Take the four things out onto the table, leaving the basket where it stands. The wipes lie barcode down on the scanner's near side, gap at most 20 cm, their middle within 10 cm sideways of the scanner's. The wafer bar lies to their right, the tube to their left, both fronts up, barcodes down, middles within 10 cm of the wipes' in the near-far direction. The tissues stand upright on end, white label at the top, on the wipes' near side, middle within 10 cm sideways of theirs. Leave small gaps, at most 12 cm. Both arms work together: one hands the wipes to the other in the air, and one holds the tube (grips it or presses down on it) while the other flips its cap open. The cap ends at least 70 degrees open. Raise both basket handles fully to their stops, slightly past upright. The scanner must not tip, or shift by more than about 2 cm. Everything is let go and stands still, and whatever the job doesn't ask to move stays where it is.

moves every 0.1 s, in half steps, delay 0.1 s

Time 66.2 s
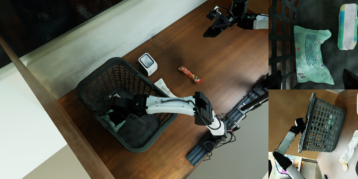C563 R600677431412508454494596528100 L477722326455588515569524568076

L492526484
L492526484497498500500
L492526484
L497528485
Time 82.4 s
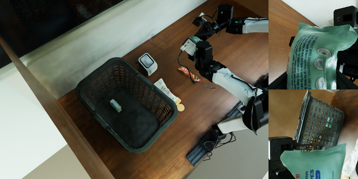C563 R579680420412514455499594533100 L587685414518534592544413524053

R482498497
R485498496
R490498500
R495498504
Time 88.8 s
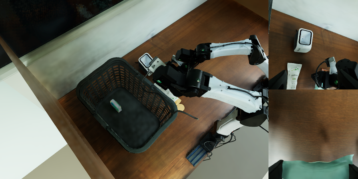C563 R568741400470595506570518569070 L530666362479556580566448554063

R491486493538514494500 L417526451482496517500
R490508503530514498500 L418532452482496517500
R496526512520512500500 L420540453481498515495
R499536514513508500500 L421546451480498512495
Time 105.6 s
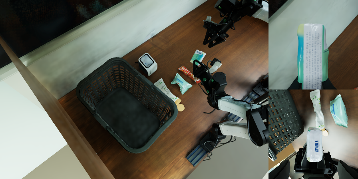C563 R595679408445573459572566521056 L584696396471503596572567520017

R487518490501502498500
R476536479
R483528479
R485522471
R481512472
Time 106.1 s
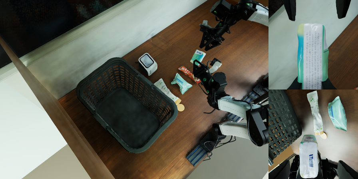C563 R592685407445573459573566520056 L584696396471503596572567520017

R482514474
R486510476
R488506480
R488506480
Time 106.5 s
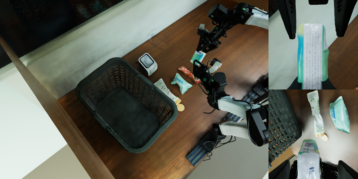C563 R589689405445573459572566520056 L584696396471503596572567520017

R489504481
R491502483
R492504484
R489506484
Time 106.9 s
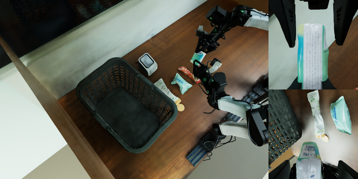C563 R587691404445573459572566520056 L584696396471503596572567520017

R489508481
R491504483
R494502485
R496500489
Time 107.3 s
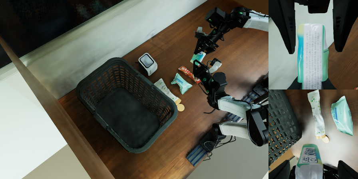C563 R586692403445573459572566520056 L584696396471503596572567520017

R496498489
R496498489
R496498489
R496498492
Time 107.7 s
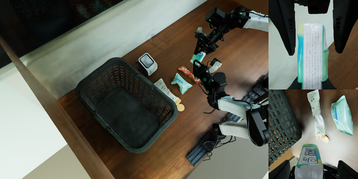C563 R586692402445573460573566520056 L584696396471503596572567520017

R498498496
hold
hold
hold
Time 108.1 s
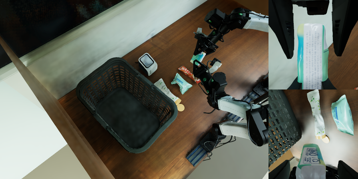C563 R586693401445574460573565520056 L584696396471503596572567520017

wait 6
R500498500502500501495
R500498500502500501495
R503498500500500500492
R503498500500500500492
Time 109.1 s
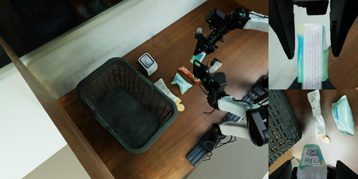C563 R585693401445573460573566520051 L584696396471503596572567520017

R502498501500500500492
R503498500500500500492
R503498500500500500492
R502498501500500500492
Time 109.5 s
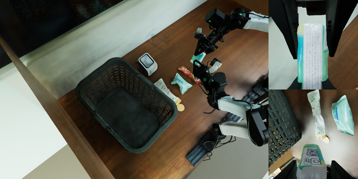C563 R585693401445574460573565520040 L584696396471503596572567520017

R502498501500500500492
R500498500500500500492
R500498500500500500492
R500498500500500500492
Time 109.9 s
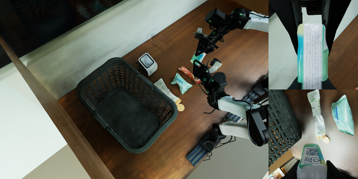C563 R586692401445574460573565520027 L584696396471503596572567519017

R502498501500500500492
R500498500500500500492
R500500503500500500492
R500500503500500500495
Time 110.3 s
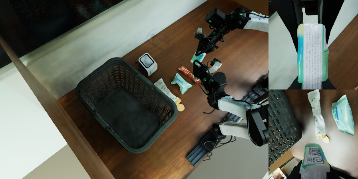C563 R586692401445573460573566520022 L584696396472503596572567519017

R500498503500500500495
R500500500500500500506
hold
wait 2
L497498500500498503532
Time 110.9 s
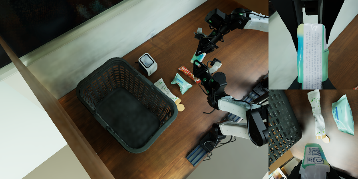C563 R586692401445573460573566520022 L584696396472503596572567519017

L497498500500498503532
L502500501499500502517
L505502504
L505500504
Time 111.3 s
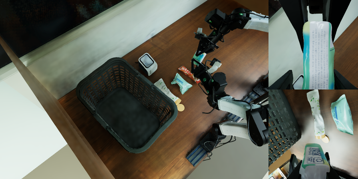C563 R586692401445574461573565520022 L583695396470502595572567521049

L505500504
L512498481
L516496459
L519496436
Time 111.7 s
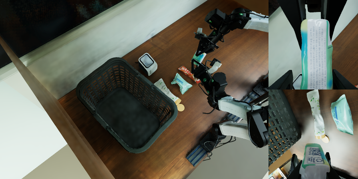C563 R586692401445574461573565520022 L584695394470503595571567520049

L521506428500500497500
R492510507508498496500 L501510427497496490500
R487520510515498491500 L483506431496490482500
R483538515526496482500 L459498448495486474495
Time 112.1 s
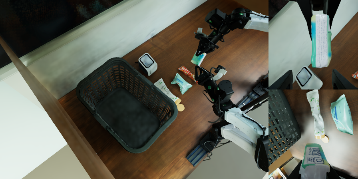C563 R586692401446574461573565521022 L585694382467505594571567522049

R477566513535494474500 L446490465496486469495
R481588511540490468500 L435470485499486469493
R486592512544490466500 L434454500501488470495
R491588515545490464500 L436454511501490470495
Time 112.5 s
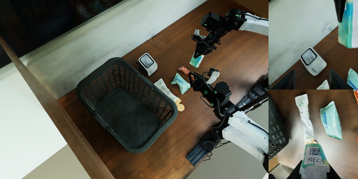C563 R585698401457585470579552533022 L574694374456515588576558528041

R494584518547490466500 L433460514499490472500
R495590526547488466500 L432462516499490472500
R500596533545488464500 L431460517501490473500
R506600535544488463500 L430460519501490473495
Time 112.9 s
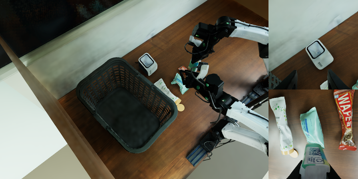C563 R585708401474595485583530546022 L561690375450527583581549533038

R510602533541486463500 L430460519502490474495
R514594508536486467500 L427460519501490476495
R517586485532484469500 L427464519501490476500
R525572458525486474500 L427464519501490476500
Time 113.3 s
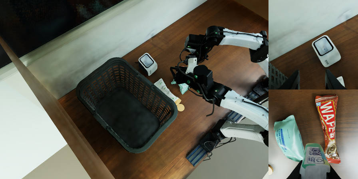C563 R586720403489599501583509555022 L548685377448537577584539538031

R531572443522488474500 L425466518503490477500
R535558439519492482500 L424466520503488477495
R529530436519496492500 L424468520503488477495
R529504436518500499500 L422470518503488477494
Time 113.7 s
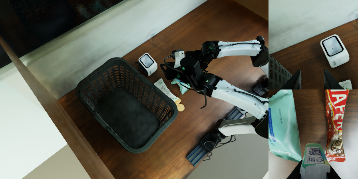C563 R589731392499600508577495563022 L535681379447545571585531544027

R525486436518500506500 L421470517503486477500
R523484434519500512500 L418472517503486477500
R525490436519500512500 L418474517504486478500
R529498436521500512500 L417478516504486478500
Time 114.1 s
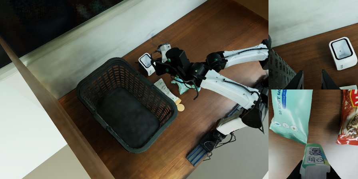C563 R592731378495599514574495567022 L522677381447554566584522550023

R528500438521500512500 L417480516506486476500
R515500458519504518500 L415484518506484476500
R502498478517506523500 L414488517507484478500
R498510503515508519500 L419496516508484481500
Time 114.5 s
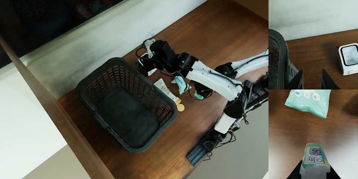C563 R594732365486597519572497569022 L509674383448560560581514557023

R502518517513508513500 L427502512506484482500
R505526519512508507500 L440506509506486482500
R509518515510506503500 L461506508506492489500
R507514513509506502500 L465508506506492492500
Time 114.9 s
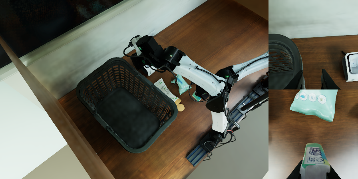C563 R593735365479595522574501568022 L498673384448564557577507563023

R507514511509504502500 L468510505505492491500
R507516511507504501500 L465514506506492489500
R510516510508504499500 L468520503506492489500
R508516509508504499500 L470522502505492491500
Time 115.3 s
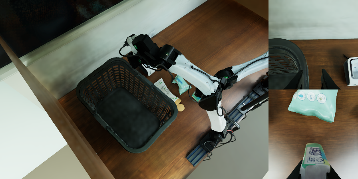C563 R593737366478595522574501567022 L494673385448565556576504565023

R510518510508504499500 L478516503505494491500
R510522510508504499500 L485514503503496492500
R510526510508504496500 L488514503502498494500
R510524510508504496500 L490514503502498494500
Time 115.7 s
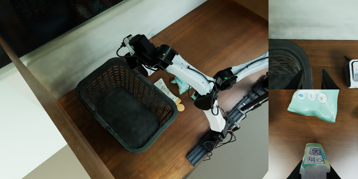C563 R593738366477595522574502567022 L492674385448565555574503567023

R510522510508502496500 L489516501502498494500
R510522510508502496500 L490516503502498494500
R513522510508504496500 L493516502
R513520510508504496500 L498510503
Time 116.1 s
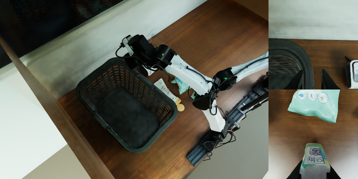C563 R592739366477595522574503567022 L491675385448566555574502568023

R511520511508504496500
R508516509507502498500 L502496501
R506512505507502498500 L500496500
R503510502
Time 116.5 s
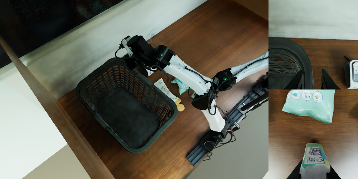C563 R593740367478594524575500566022 L491676385449566555573500568023

R503508500
R502508501
R502508501
R502508501
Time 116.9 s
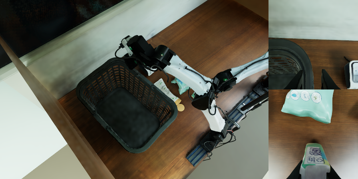C563 R594740367478594526575500566022 L491675385449566555574500568023

hold
hold
hold
hold
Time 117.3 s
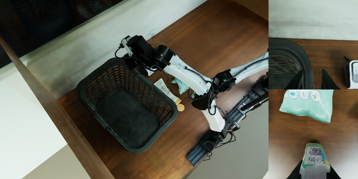C563 R594741367478594526575499566022 L491675385449566555574500568023

hold
R498500499497500500528 L502510501
R498500499497500500528 L502520501
R498498499497500500515 L504522498
